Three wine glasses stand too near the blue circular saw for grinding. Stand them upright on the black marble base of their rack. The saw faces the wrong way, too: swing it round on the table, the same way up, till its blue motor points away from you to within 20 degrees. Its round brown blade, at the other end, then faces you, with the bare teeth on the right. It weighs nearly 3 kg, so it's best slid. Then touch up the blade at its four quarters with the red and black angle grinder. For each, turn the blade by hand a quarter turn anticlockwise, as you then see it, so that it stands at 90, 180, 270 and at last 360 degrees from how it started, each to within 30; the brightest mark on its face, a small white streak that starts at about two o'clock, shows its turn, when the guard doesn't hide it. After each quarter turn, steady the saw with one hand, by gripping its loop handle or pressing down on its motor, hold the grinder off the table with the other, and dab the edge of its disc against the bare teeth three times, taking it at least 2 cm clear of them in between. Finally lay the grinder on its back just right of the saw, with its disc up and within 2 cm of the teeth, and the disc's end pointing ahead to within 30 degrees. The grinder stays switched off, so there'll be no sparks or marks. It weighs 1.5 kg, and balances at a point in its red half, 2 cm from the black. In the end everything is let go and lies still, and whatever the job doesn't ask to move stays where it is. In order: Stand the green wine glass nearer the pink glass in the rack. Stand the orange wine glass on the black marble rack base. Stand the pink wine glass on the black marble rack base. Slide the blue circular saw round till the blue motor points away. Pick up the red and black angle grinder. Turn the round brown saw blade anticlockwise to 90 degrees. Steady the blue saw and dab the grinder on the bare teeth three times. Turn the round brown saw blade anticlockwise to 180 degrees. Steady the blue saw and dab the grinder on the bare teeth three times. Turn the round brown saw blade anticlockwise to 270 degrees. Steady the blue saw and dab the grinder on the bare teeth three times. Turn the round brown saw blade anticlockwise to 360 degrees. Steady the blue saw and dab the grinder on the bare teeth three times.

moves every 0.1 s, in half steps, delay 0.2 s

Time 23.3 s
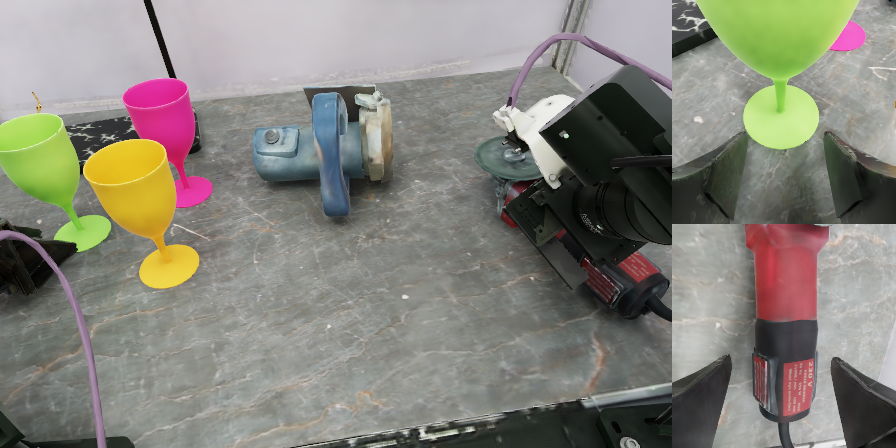C543 R565593342508567574581452534080 L403606362542513590590499457063

hold
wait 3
L503502506500502498495
L504502515504504499495
L508502529506510497492
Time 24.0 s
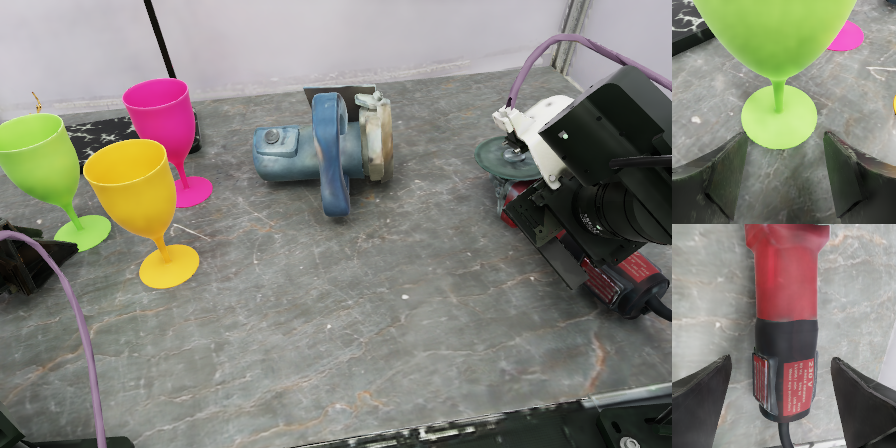C543 R565593342508567574581452534080 L403606362543513589590498457063

L505496539512512499495
L503486541514512504500
L500482532514508504500
L501480526511508505500
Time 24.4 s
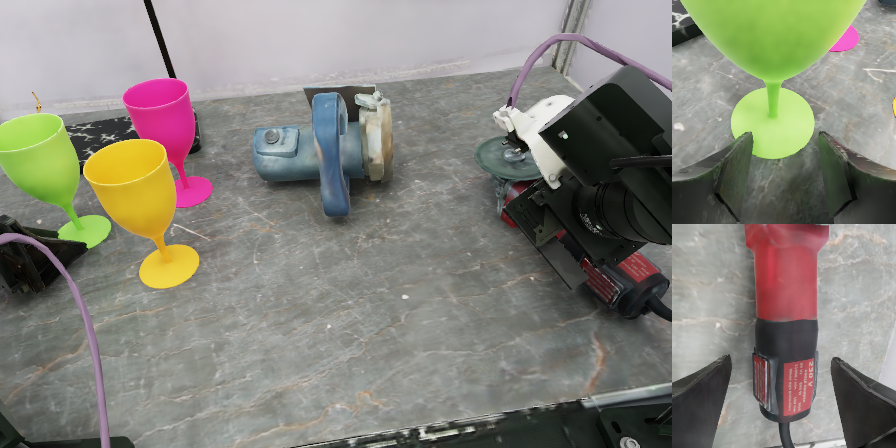C543 R565593342508567574581452534080 L405609365548511587588494453055

L501484522509508505500
L503488523507508505500
L505490521506508503500
L508494519504506502500
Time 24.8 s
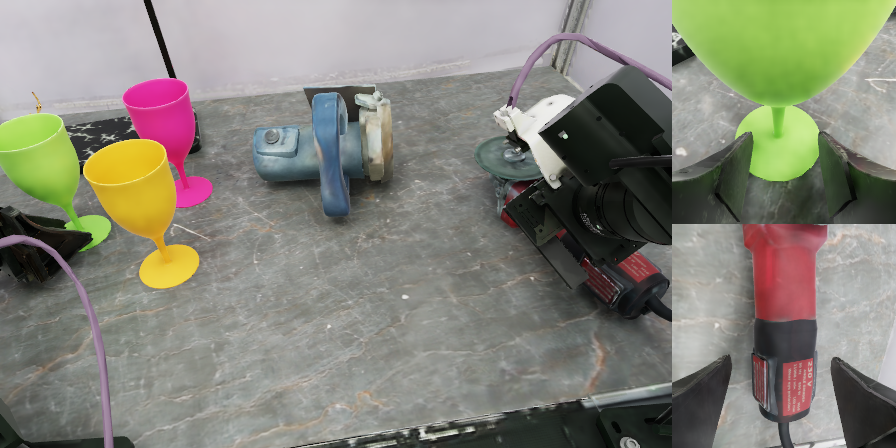C543 R566593342509566574581452533080 L406608368551509586586496449055

L506496515502506500500
L501496510502502500474
L497498508502500500474
L498498504500500500482
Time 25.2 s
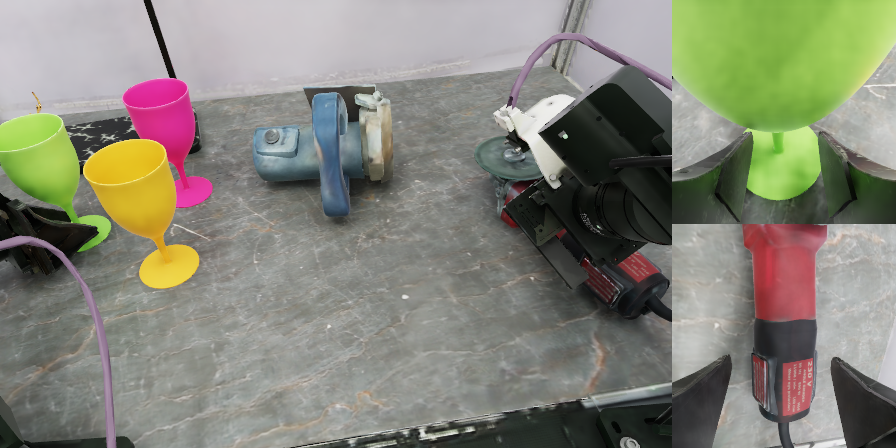C543 R566593342509566574581452533080 L408607371555508583584498445051

L496498503
L495494505
L495494505
L498496504
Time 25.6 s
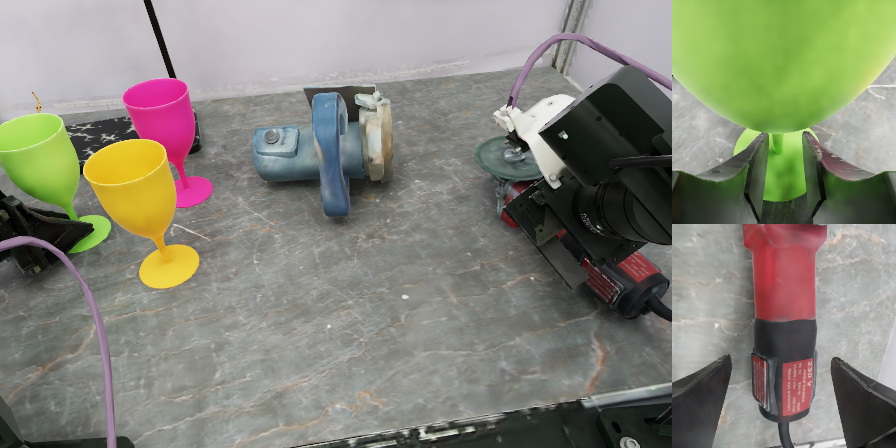C543 R566593342509566574581452533080 L408607371555508583584497445029

L498496502502500502472
L500496500502500502472
L500498500502500502483
L500498502502500502493
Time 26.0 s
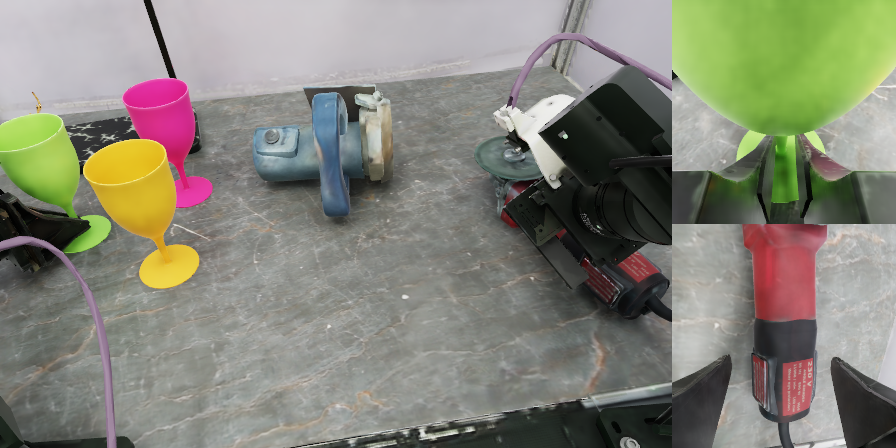C543 R566593342509566574581452533080 L407607372555508583584497445018

L500496500502500502493
L500498500502500502493
L498498500
L500498500
L500496500
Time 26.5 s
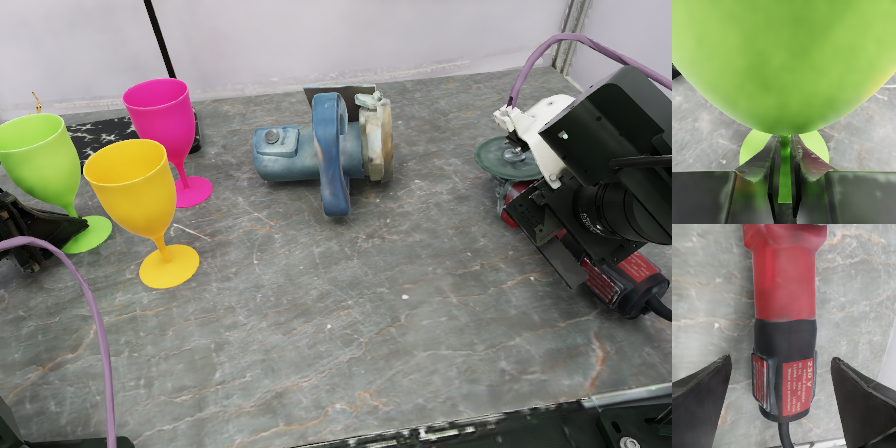C543 R566593342509566574581452533080 L407607372555508583583497445008

L500496500
L500484500
L500472500
L500442500
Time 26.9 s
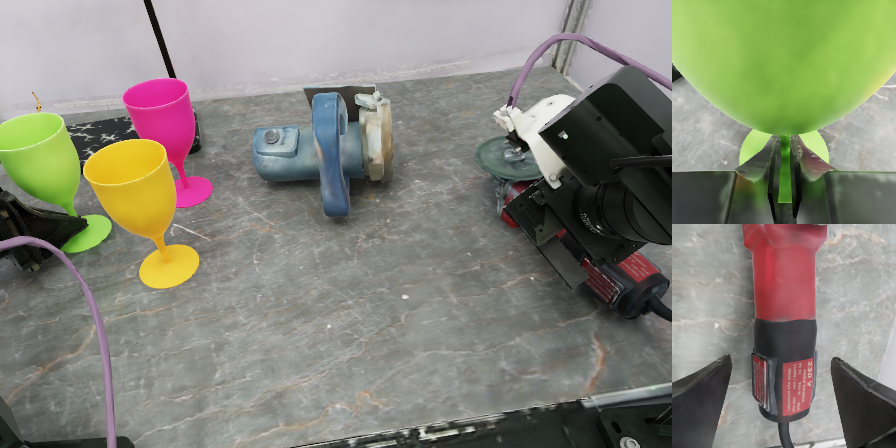C543 R566593342509566574581452533080 L407607372555508583583498445008

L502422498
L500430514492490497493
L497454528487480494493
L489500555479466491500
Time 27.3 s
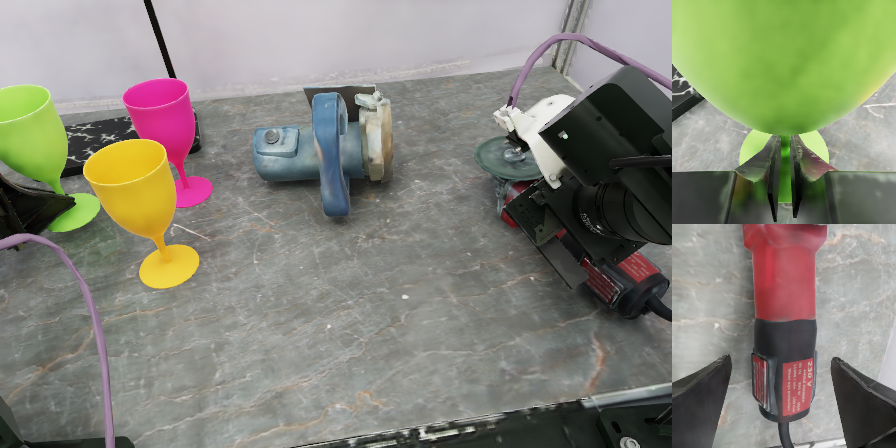C543 R566593342509566574581452533080 L406598373555506583583503445008

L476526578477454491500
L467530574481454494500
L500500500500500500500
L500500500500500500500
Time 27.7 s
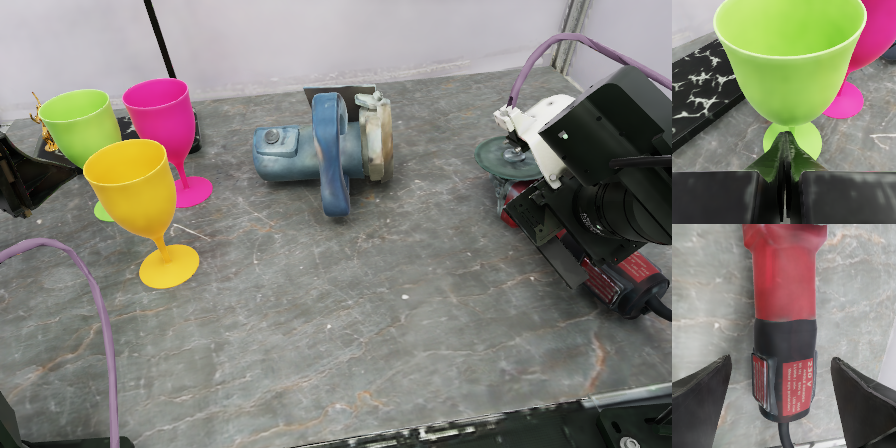C543 R566593342509566574581452533080 L408590380548510587588503452000

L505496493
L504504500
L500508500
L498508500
